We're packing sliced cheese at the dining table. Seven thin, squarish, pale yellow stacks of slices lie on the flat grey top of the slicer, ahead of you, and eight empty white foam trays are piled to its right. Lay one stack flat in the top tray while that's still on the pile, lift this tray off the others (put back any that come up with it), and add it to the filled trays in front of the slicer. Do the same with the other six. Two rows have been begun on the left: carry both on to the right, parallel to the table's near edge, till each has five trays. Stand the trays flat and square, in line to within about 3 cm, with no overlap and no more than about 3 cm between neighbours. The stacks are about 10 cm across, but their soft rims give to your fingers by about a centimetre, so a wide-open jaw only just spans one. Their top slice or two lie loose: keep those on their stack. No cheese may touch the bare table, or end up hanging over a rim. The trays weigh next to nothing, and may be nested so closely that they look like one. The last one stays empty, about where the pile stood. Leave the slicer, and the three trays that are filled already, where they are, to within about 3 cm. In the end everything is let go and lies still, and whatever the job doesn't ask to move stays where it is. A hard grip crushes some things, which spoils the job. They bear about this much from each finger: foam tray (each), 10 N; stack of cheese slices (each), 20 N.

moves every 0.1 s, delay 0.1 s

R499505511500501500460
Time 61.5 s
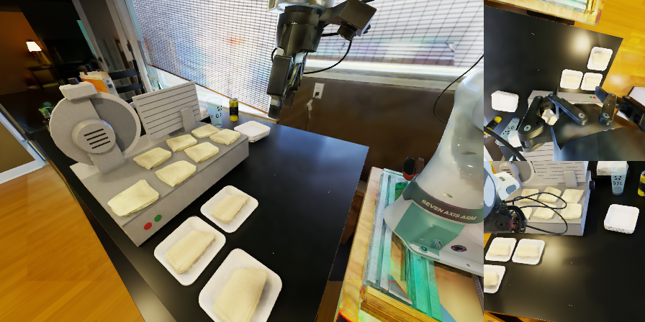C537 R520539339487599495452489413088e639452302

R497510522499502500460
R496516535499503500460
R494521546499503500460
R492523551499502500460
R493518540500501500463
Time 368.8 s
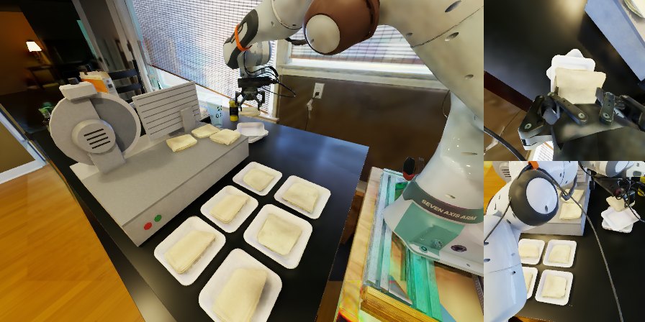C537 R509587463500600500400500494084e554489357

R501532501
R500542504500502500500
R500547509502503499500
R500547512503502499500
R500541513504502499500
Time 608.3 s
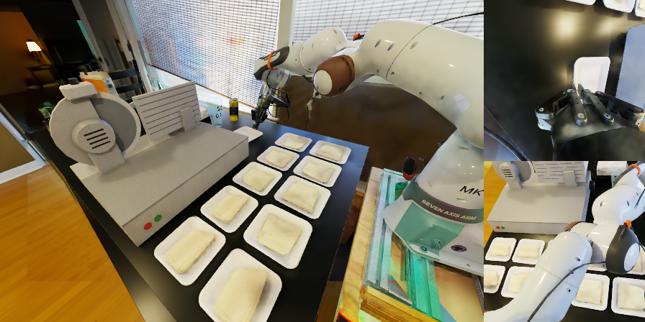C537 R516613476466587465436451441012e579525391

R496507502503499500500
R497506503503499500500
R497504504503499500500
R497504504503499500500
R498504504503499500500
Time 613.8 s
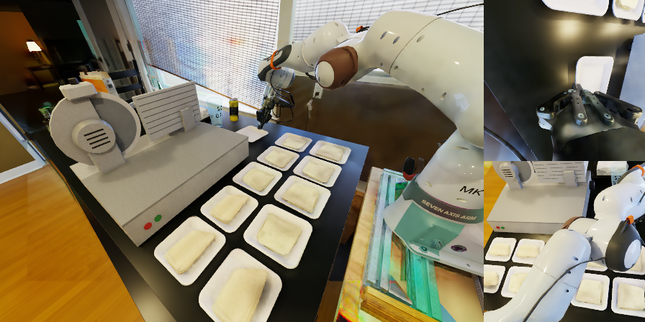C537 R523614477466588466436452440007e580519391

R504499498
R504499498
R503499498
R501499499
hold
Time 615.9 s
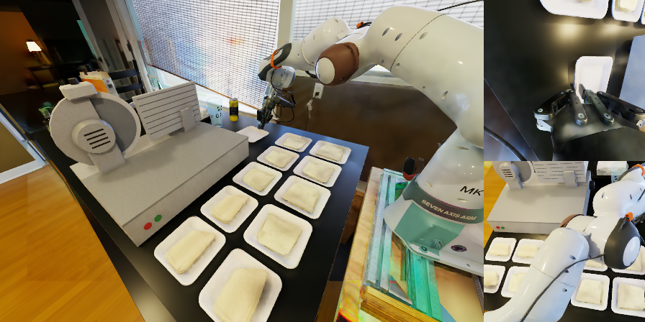C537 R524614477466588467436453440017e580516390

R509467509501499500500
R509452506502497498540
R508442501503496496540
R510436486504494493540
R514435471505493491540
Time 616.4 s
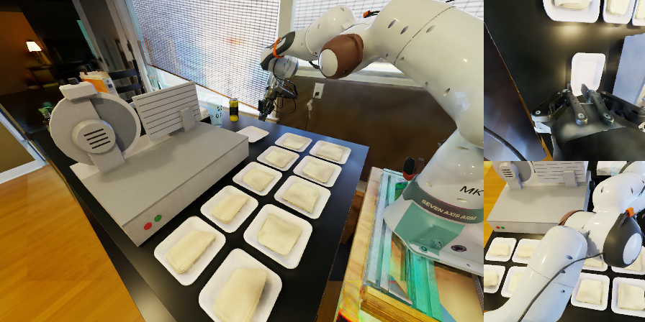C537 R526598482467590472436456436039e580507387

R517439454504493490540
R519443444505493490540
R521447438506494491530
R523450435506494492520
R523452435506494492511
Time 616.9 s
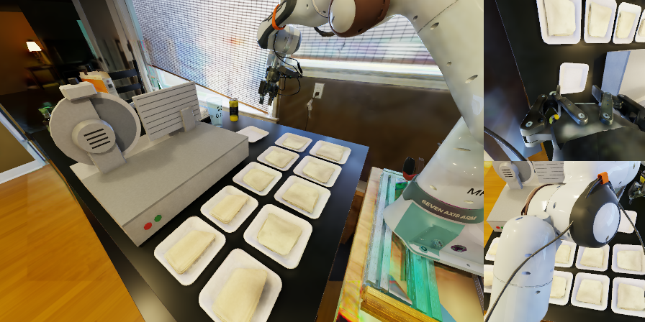C537 R530576468478595477438468429087e578482373

R523452437506494493500
R520459447506495494500
R516466456505496495500
R512479472504499496500
R508489485503501497500
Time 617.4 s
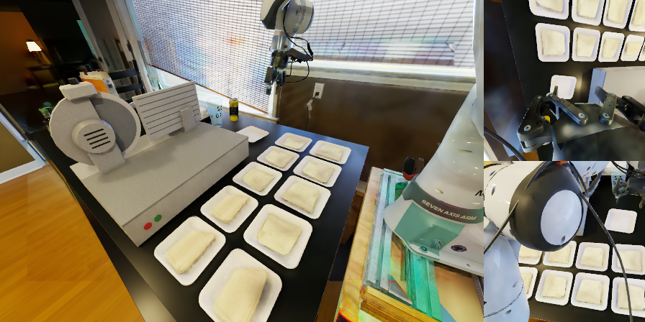C537 R535562452485597480441475423088e582464357

R506496496503502497500
R504500502503502496500
R502499505503501496500
R501498506503501496500
R499496505502501497500
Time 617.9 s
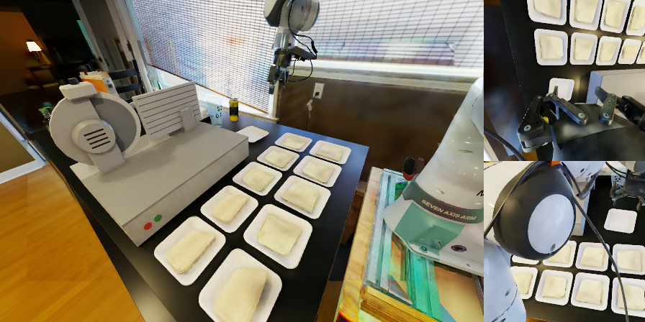C537 R537561448486597481441476423088e585460353

R499496504
R499497503
R500497504
R500498503
R500499502
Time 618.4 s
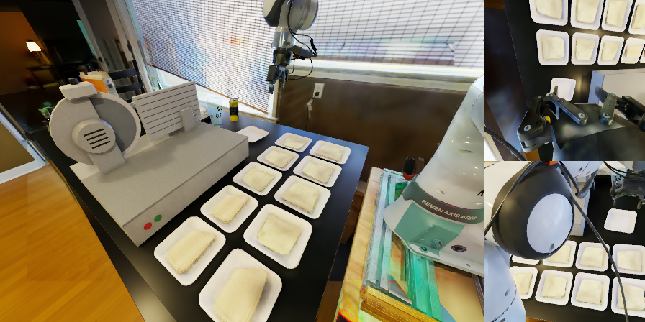C537 R537560449487598483440478423088e585460352

hold
hold
hold
hold
hold
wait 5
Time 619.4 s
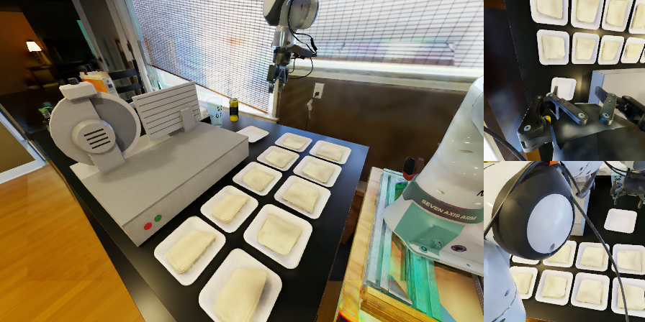C537 R537560449487598483440478423088e585460353

hold
hold
hold
hold
hold
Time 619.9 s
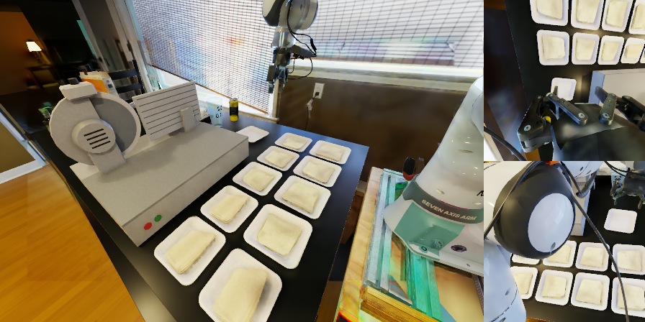C537 R537560449487598482440478423088e585460353

hold
hold
hold
hold
hold
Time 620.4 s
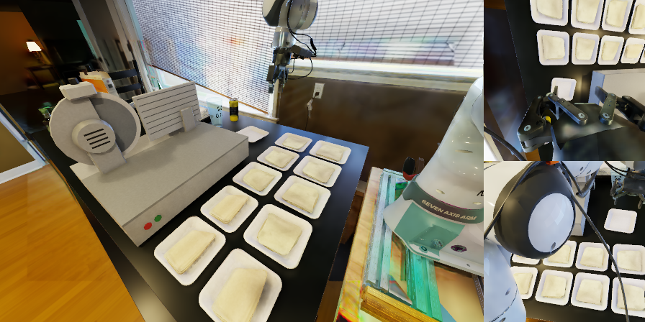C537 R537560449487598482440478423088e585460353

hold
hold
hold
hold
hold
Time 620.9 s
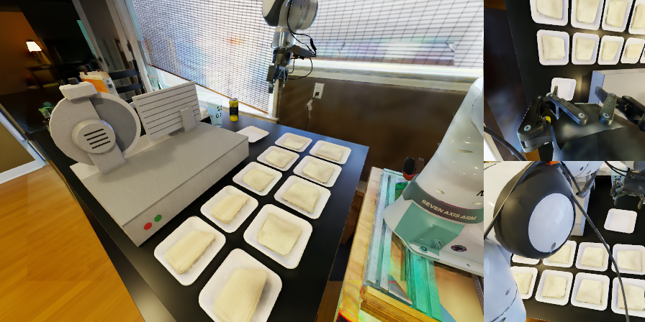C537 R537560449487598482440478423088e585460353

done
